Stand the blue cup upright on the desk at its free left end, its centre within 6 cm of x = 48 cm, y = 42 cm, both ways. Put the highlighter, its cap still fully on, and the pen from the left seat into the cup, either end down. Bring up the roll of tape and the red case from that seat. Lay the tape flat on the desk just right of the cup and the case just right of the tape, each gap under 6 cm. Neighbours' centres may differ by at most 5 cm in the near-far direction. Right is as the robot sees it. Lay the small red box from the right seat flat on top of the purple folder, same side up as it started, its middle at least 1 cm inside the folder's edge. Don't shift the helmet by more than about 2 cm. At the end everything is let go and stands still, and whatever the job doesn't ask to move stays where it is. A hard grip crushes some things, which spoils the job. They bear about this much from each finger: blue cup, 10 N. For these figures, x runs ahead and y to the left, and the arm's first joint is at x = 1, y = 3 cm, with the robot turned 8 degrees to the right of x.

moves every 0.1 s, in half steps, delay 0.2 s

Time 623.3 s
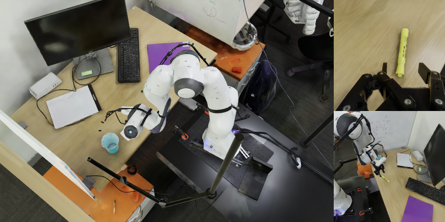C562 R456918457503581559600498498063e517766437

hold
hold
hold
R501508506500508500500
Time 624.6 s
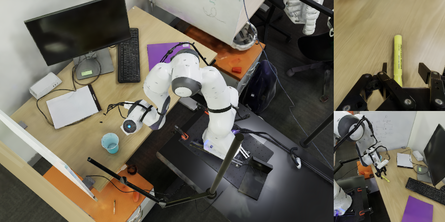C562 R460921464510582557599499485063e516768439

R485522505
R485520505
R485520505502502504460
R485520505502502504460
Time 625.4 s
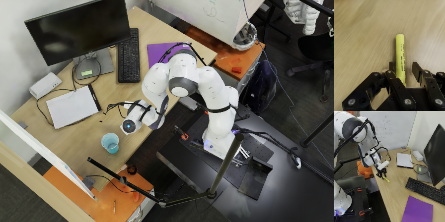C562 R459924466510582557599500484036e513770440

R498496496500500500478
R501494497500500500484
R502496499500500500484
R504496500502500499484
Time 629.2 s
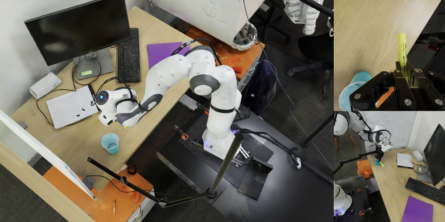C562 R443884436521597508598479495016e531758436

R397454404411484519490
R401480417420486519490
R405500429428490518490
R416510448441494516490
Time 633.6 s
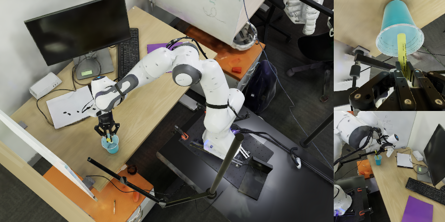C562 R421888410508579440599499512016e516770451

R494554501499492503490
R494552501501492502490
R494552501501492502490
R493552499499492503490
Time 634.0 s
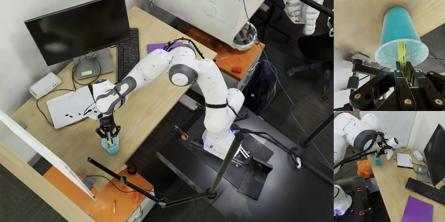C562 R421897411508579439599499512016e513774453

R493540499499492503490
R493530499498492501490
R491520500498492501490
R489514501499492503490
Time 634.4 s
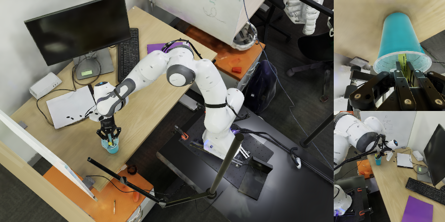C562 R422902411508579440599499512016e511776454

R489512501499492503514
R489512501499492503511
R490512498498494501511
R494510496
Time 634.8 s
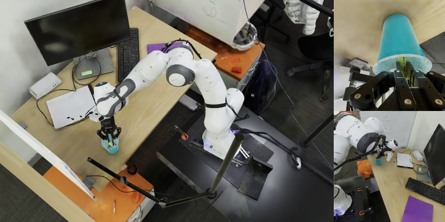C562 R421903411508580440599499513020e510777455

R496506497
hold
R503496496
R505496497
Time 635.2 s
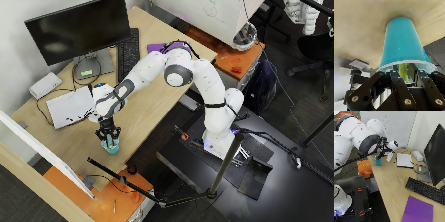C562 R420904411509579440599500515028e509779456

R505496497
R506496499
R504496500
R503496501
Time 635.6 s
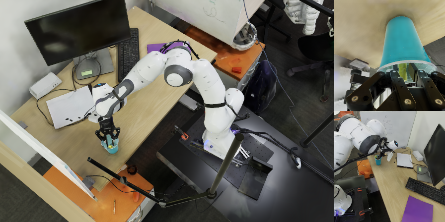C562 R420904411509579440599500515028e508779456

R503496501
R503496501
R501496502
R502496504
R504498503
R503498501
hold
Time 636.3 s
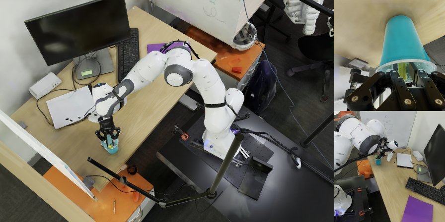C562 R420904411510579439599500515028e509779456

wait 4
R502486504
R503474505
R501460511
R500450513
R498440514
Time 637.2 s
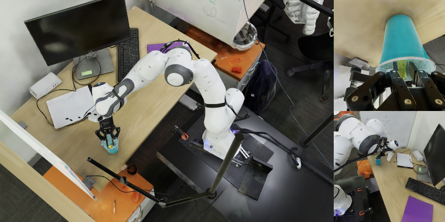C562 R420902411510579439599500516028e509778456

R498432514
R510448493510494502500
R521466474518486505500
R544498445531472509500
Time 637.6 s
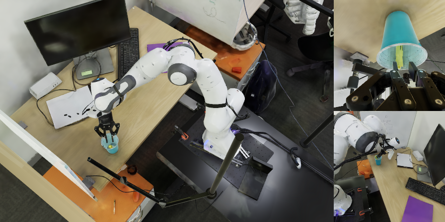C562 R420895413510579440598501517028e512775454

R564522422544460512500
R572544420550456515500
R575556425551458517500
R574570448552464519500
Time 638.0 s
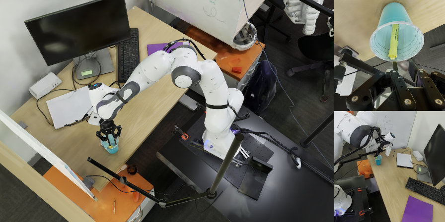C562 R427894406516587453594501534028e515770448

R572580469551468522500
R566590490547472523540
R560594499544476525540
R553592503537476526540
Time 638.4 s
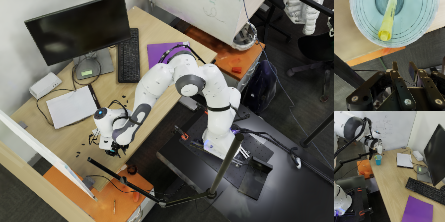C562 R439905396517597481584496554029e516767437

R547588501531476527540
R540586496524474526539
R537588489519474524530
R530592485515472522522
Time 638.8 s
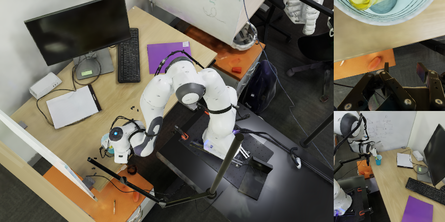C562 R447917397509600502576492564058e515767430

R525594483512472521513
R515594486512476519500
R508594489511478517500
R500594496510482515500
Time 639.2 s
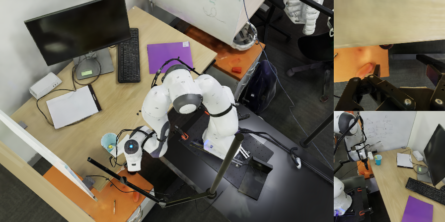C562 R454930398495599515564491576088e511771420

R488596499510486515500
R480598505511490517500
R475602508512492516500
R474602511515492517500
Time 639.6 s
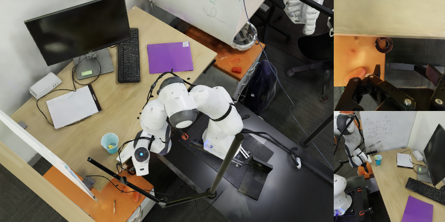C562 R456942399486597522557490582088e507779407

R473602509516490519500
R470602503517486521500
R470604499520482522500
R464604486519478524500
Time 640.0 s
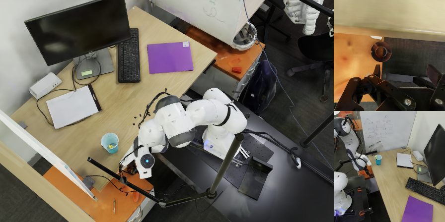C562 R455953403477593530554486583088e505791391

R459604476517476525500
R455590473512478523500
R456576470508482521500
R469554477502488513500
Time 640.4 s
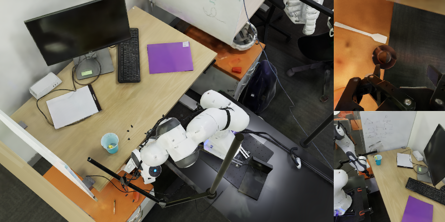C562 R452965403463586536547483587088e508806376

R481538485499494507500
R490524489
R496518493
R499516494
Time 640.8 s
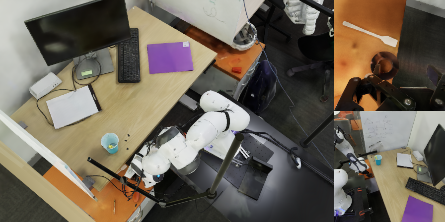C562 R447971400455582536543484589088e509815371

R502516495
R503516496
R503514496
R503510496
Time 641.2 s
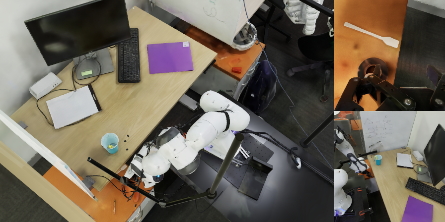C562 R447971400454581536543485589088e509816371

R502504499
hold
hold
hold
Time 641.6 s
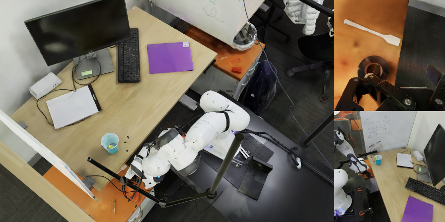C562 R447973399454582536543485589088e509817371

hold
hold
hold
hold
R501498497
R501498497
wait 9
R506498495503488496500
R510498488505474493500
R509496478507460492500
R506494468506454495500
R487494455501458502500
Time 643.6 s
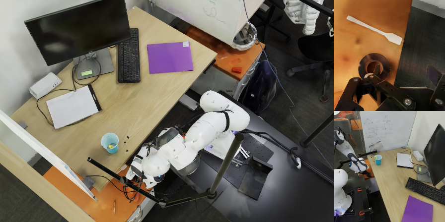C562 R448973398454582533535483592088e509817371

R469496446495462509500
R459498444492472515500
R455500449488480517500
R468502467491488513500
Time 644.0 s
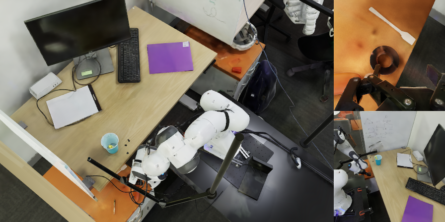C562 R447973392449583523513481597088e508815373

R480502483494494510500
R490502494496498506500
R496502496
R497502495
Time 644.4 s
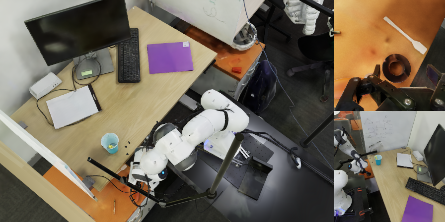C562 R443972387444581516507485599088e506814375

R498504496
R499504498
hold
R502504504
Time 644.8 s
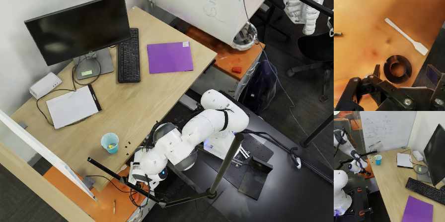C562 R442972387443581515507486599088e506814375

R502504504
R504504504
R504504503
R504504503
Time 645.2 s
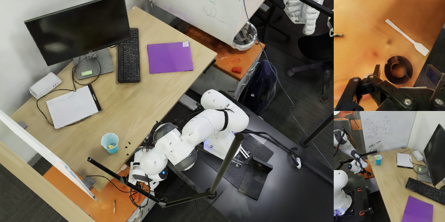C562 R442972386442580515507487599088e506814375

hold
hold
hold
hold
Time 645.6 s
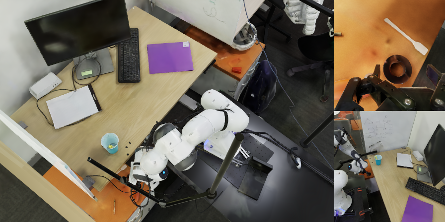C562 R442973387442580515507487599088e506814375

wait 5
R498506501496506502500
R497514499491512504500
R497526499487518506500
R498534496485520505500
R496542497487518502500
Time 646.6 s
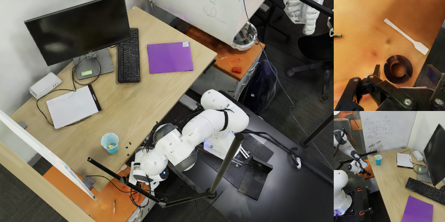C562 R442973387441580515510489599088e506815375

R493546499491514500500
R491540500495510498500
R491536500496506497500
R493526499
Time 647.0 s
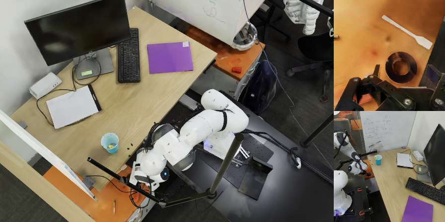C562 R443978386441579515517494598088e504818376

R495518498
R496512497
R496508497
R497506499499502498460
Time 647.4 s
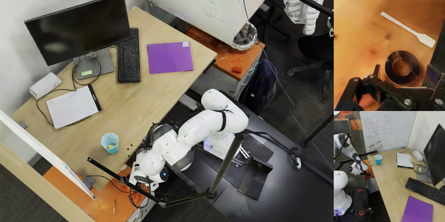C562 R442981387441579515518495598088e503821377

R498504501499502498460
R501502502501500497460
R501500502502500499460
R503500501502498499460
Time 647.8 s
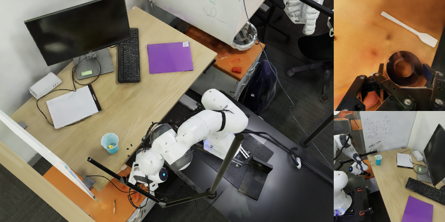C562 R442982386441580514519497598070e502822378

R504496500502498499460
R504496500502498499460
R504496500502498499460
R504496500
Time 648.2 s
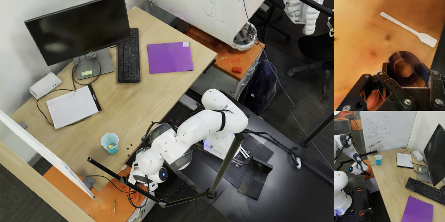C562 R441982386441580515520497598064e501822378

R504496500
R504496500
R504496500
R506472499504492500490
R506448499508486503490
R505428502508482503490
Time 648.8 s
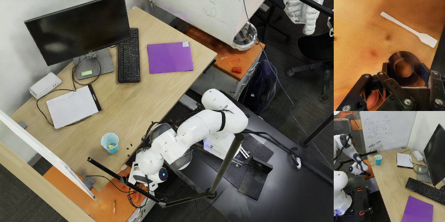C562 R441982386442580515519496598064e502821378

R501412506506482504490
R496422506504486504490
R495440509502492504490
R496460506500494504490
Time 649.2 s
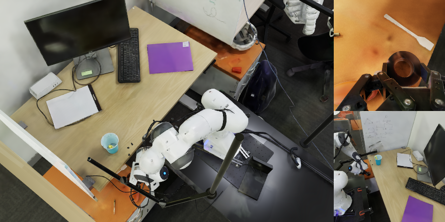C562 R443976386441580513512492599064e503817378

R498474505500496504490
R497480504
R495482503
R494482501
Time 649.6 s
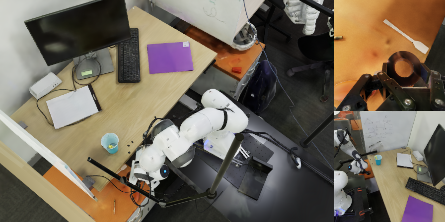C562 R443972387441580513511492599064e503812379

R496486500
R497490499
hold
hold
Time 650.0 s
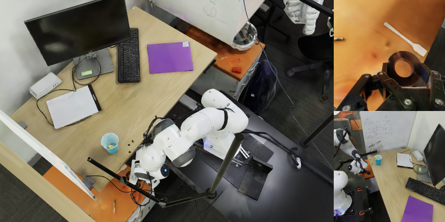C562 R442970387440579512509491599064e504811379

hold
R500504500
R498504501
R498504501
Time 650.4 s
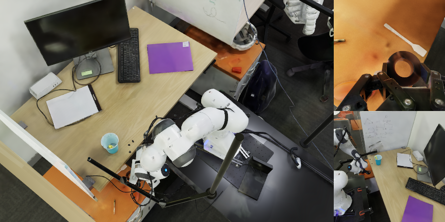C562 R442969387439578512510492599064e504810378

R498504501
R500504500
R500504500
R500504500
R500504500
R500504500
R500504500
R500504500
R500504500
R500504500
R512488512494512492490
R527474522489524483490
R543440528480534470490
R551404531473542460490
R551358522466540454490
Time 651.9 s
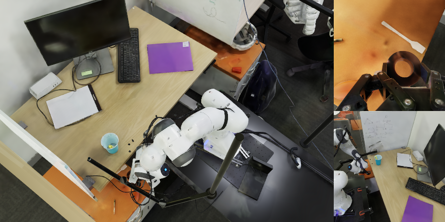C562 R444970388443581513514494599064e504809380

R552326510462534450490
R553304507459522453490
R555296508457508459490
R549302527461498470490
